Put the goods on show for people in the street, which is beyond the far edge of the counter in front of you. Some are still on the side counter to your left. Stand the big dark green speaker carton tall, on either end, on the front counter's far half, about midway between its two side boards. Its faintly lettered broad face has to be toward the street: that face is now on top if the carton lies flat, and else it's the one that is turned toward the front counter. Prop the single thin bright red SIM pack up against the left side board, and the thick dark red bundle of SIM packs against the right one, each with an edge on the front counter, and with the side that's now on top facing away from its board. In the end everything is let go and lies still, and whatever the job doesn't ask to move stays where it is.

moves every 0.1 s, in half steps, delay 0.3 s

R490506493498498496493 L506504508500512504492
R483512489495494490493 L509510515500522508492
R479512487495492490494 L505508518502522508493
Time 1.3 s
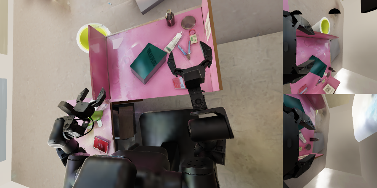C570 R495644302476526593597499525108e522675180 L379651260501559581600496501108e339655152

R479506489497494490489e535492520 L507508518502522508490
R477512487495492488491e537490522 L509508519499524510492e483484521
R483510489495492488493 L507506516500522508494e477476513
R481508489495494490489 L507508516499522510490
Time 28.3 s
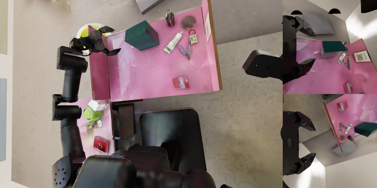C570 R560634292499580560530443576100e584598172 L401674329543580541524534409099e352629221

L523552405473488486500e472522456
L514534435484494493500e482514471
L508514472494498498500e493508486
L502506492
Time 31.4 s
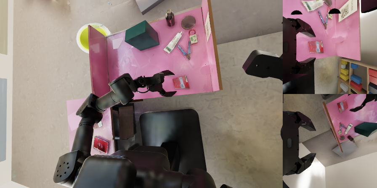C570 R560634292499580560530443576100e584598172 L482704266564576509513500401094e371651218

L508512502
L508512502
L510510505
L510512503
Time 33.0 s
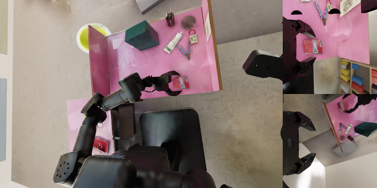C570 R560634292499580560530443576100e584598172 L489713267563577508512500401091e377652220

L506506502
L506506502
L506506502
L504506502
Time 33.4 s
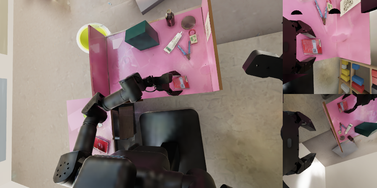C570 R560634292499580560530443576100e584598172 L489714267563577508512500401090e378653220

L504502500
L502500502e500492506
Le500492506
L498500504
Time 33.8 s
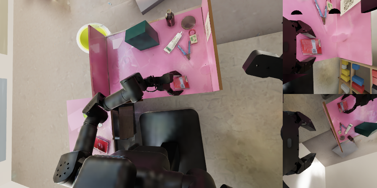C570 R560634292499580560530443576100e584598172 L490715267563577508512500401090e379653220

hold
hold
hold
hold
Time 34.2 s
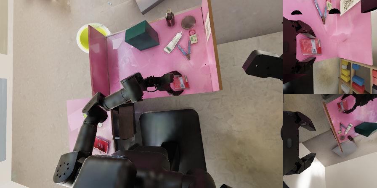C570 R560634292499580560530443576100e584598172 L490715267563577508512500401090e379652220

L500498500
L500496500
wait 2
L500498500500500500471
L500498500500500500471
L500500502500500500477
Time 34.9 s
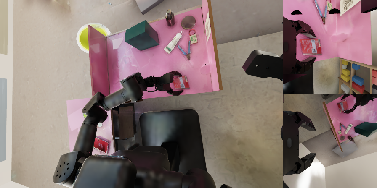C570 R560634292499580560530443576100e584598172 L490715267563577508512500401090e379652220

L498506502500500502490
L496508500500500502492
L496508500500500502492
L496508500500500502492
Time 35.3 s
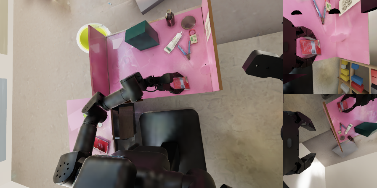C570 R560634292499580560530443576100e584598172 L491713267564576508512500401070e379652221

L496506500
L496506500
L496502500
L496496500
L496484500
L498472500
L504464502
L508460502
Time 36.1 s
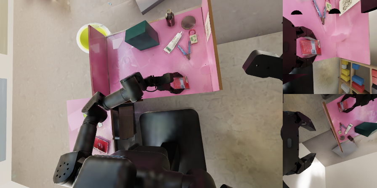C570 R560634292499580560530443576100e584598172 L490713267563577508512500401070e379651221

L506460502
L506458502
L506458502
L506464502
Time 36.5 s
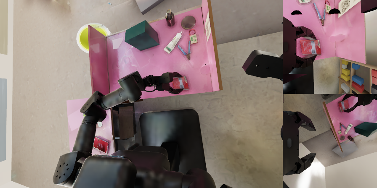C570 R560634292499580560530443576100e584598172 L490709267562578507512500401070e378650222

L506476502e495486510
L506486500e496488508
L504492502
L504494500
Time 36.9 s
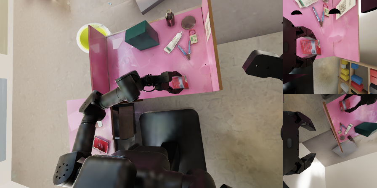C570 R560634292499580560530443576100e584598172 L490703267563578508512500401070e378648223

L504492500
L504492498
L504494500
L504496500
hold
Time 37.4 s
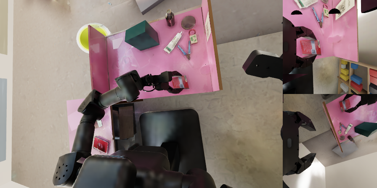C570 R560634292499580560530443576100e584598172 L490702267563577508512500401070e377647224

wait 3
L496496502502504500490e496494504
L482490505508512504490e485474513
L458484508515524515490e474448527
L433480510521536523490e464422534
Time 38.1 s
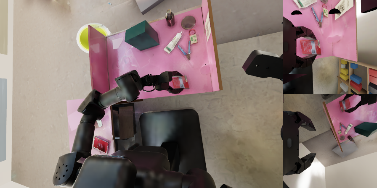C570 R560634292499580560530443576100e584598172 L491702267563577507511500401070e377646225

L407476513522542531490e456402534
L373480517520544539490e450388527
L349478518518542545490e449380519
L331476521513536551490e452380507
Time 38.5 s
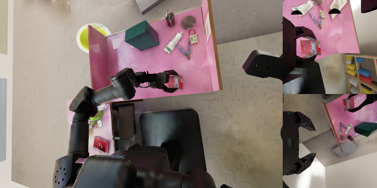C570 R560634292499580560530443576100e584598172 L481698268556583504491511401070e372635229

L329468518509530551490e456390496
L341464517506522544490e461406488
L371468511504514534490e469428484
L420480506503508522490e481456489
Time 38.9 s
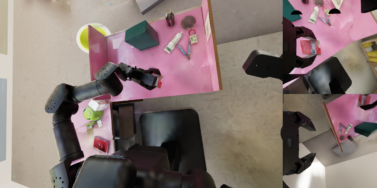C570 R560634292499580560530443576100e584598172 L446692271523597500456510411069e361611232

L466492500499504510490e492482496
L490500497
L496502500
L496502500
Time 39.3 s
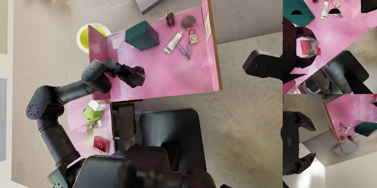C570 R560634292499580560530443576100e584598172 L429687273507600500449504414069e357600230

L496502500
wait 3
L463516508499490510490e498500500
L370546525496470536490e500496500
L268564533495446562490e500492500
L212550526496432576490e500490500
L231518507498436570490e500492500
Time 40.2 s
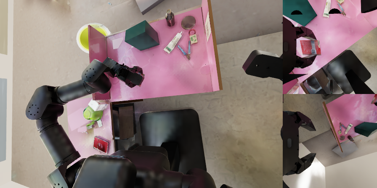C570 R560634292499580560530443576100e584598172 L418691275496600499457497410069e357599230

L320496498501458546490e500494500
L424494498501482520490e500496500
L484498499500496506490
hold
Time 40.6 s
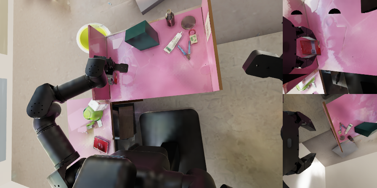C570 R560634292499580560530443576100e584598172 L368697277455588487502486401069e357598230

hold
hold
hold
L496508500
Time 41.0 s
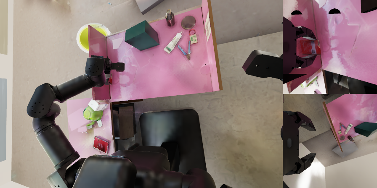C570 R560634292499580560530443576100e584598172 L366696277453587486504486401069e357598230

L492516500
L490520499
L490518497
L492516500
L492514500
L494512500
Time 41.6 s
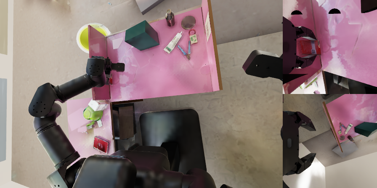C570 R560634292499580560530443576100e584598172 L364699277453587486504486401069e356599230

L494512500
L494512500
L494510500
L494508500
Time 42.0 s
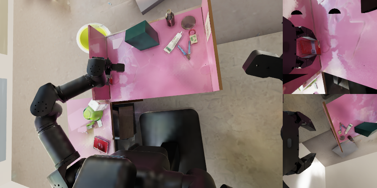C570 R560634292499580560530443576100e584598172 L363701277453587486504486401069e356601230

L496508500
L496508500
L496508500
L494508500
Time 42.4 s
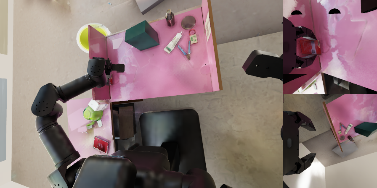C570 R560634292499580560530443576100e584598172 L362703277453587486504486401069e356602230

L494508500
L496508500
L498508500
L496508500
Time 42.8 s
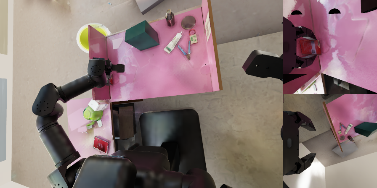C570 R560634292499580560530443576100e584598172 L361704277453587486504486401069e356602230

L496508500
L496508500
L498506500
L498504500
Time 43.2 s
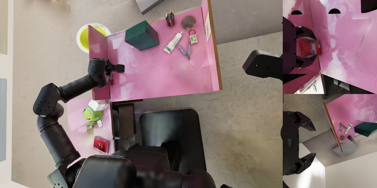C570 R560634292499580560530443576100e584598172 L361706277453587486504486401069e356603229

hold
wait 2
L500502500500500498539
L500502500500500498539
L500500500500500500532
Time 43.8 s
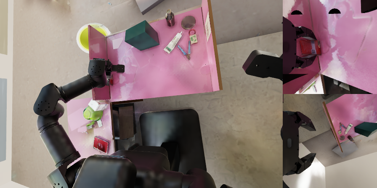C570 R560634292499580560530443576100e584598172 L360706277453587486504486401069e355604229

L502498502500500500515
hold
hold
hold
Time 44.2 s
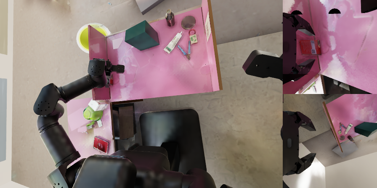C570 R560634292499580560530443576100e584598172 L360706277453587486504486401108e355604229

hold
L506490502
L512478503
L516472507
L516472507
L516474505
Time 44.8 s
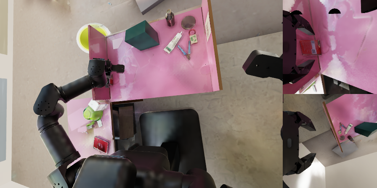C570 R560634292499580560530443576100e584598172 L361705277453587485504485401108e356603229

L516472505
L516472505
L516472507
L516474505
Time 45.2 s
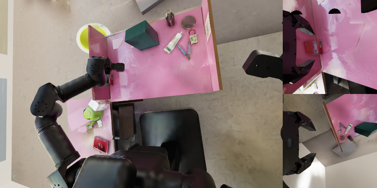C570 R560634292499580560530443576100e584598172 L364700278453587485504486401108e356600230

L514472505
L508482502
L504494502
hold
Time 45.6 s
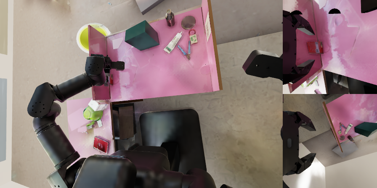C570 R560634292499580560530443576100e584598172 L367694279453587485504485401108e358597230

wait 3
L504504496500500496500e494502498
L513510489499498490500e486506493
L523520479499494482500e475512487
L536528472498490472500e465520480
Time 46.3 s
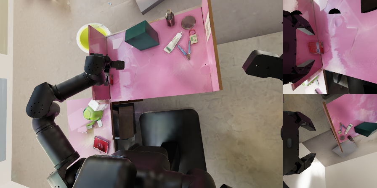C570 R560634292499580560530443576100e584598172 L368694279454588486504486401108e357597230

L546528465498486464500e454526471
L556524463498482456500e444530463
L562514461501478452500e439534453
L562498467505472448500e431534440
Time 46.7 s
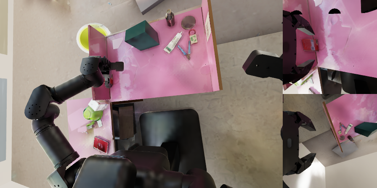C570 R560634292499580560530443576100e584598172 L373698274469593482507484402108e352599227

L559480475507468446500e430534428
L547460487511466447500e429530416
L530440496515462449500e431526404
L508422502519458453500e434518390
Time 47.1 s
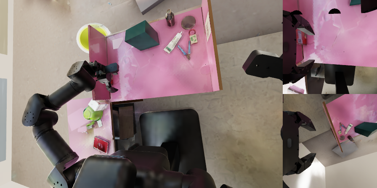C570 R560634292499580560530443576100e584598172 L387699266512598482521480404108e337606214

L486406507522456459500e441508381
L463394508524454465500e451496371
L444384505526452473500e461484366
L428380498527452483500e474470362
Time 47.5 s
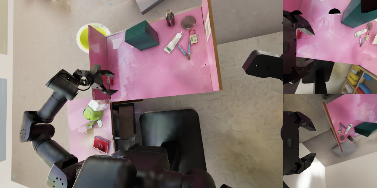C570 R560634292499580560530443576100e584598172 L389684265547588502542480411108e325609192

L421378488527456491500e487456365
L421376480524458499500e501446370
L426380470522460505500e515430377
L432392458517464513500e529414383
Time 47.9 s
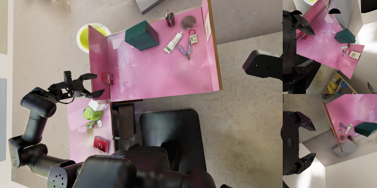C570 R560634292499580560530443576100e584598172 L378664265554578531565485425108e319605168

L446404455515468521500e540410396
L465420454509474525500e549412415
L476434455507478526500e556410429
L486450457502480528500e561412441
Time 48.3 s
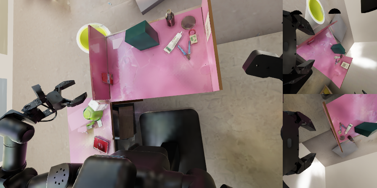C570 R560634292499580560530443576100e584598172 L364640258539574555584497445108e322591144

L496464458498482528500e563418455
L502476464496486528500e562426467
L504486468497490526500e559434477
L504494472495492522500e553446483
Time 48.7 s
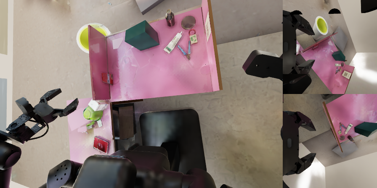C570 R560634292499580560530443576100e584598172 L360627249516577562591514460108e333574130

L503498476495492518500e543458490
L503500484497494516500e532470496
L503502490497498510500e520482497
L500500496e508492498
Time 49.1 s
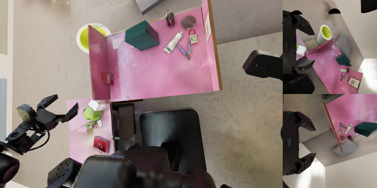C570 R560634292499580560530443576100e584598172 L361624242497580560590528467108e345561125

hold
hold
hold
hold
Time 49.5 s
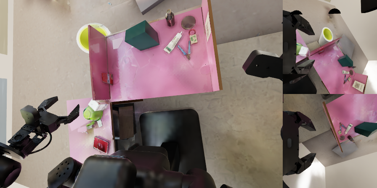C570 R560634292499580560530443576100e584598172 L361625241493580559589532468108e348558124

L494500500e500500498
L484502497500494498500e502502494
L466506494502484496500e505506490
L448508491502478496500e507508484
L435512486502472494500e509510480
L421518480502466492500e511514477
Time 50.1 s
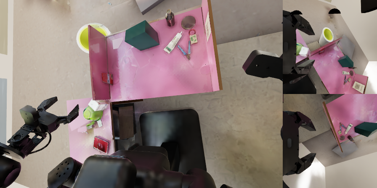C570 R560634292499580560530443576100e584598172 L358625240491580559591531472108e349559123

L412524467503460490500e512518471
L402530454503456488500e516522467
L397536444503452488500e518524463
L396546430501448486500e518528461
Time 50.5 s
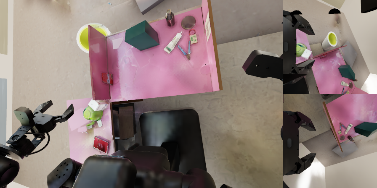C570 R560634292499580560530443576100e584598172 L345628237482580557596528491108e350560120

L401556414501446484500e520532459
L405566401499444482500e524536457
L418578387497442480500e524540457
L435588378497442480500e526544457
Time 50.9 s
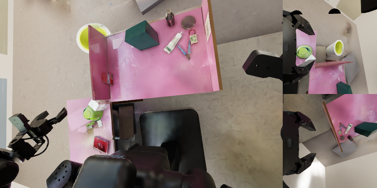C570 R560634292499580560530443576100e584598172 L324636224470581550595520524108e354565112

L455598373495444476500e528546458
L475606370493446474500e528548462
L495610372491448473500e530550464
L517612379492450471500e532550466
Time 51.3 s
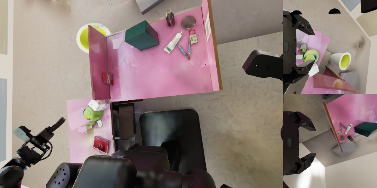C570 R560634292499580560530443576100e584598172 L307654198464588531577509564108e360574103

L536612388492454469500e532550470
L552608397492460469500e534548474
L565600411492464471500e533546476
L572590426492468471500e531544480
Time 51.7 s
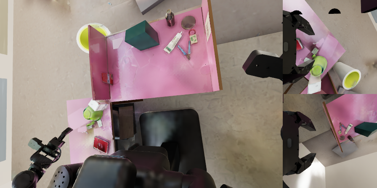C570 R560634292499580560530443576100e584598172 L309676172473595513551502586108e366583097

L573580440493474474500e527540483
L569566452495478478500e525532487
L560552465495482482500e521526491
L547538477497488486500e512520495
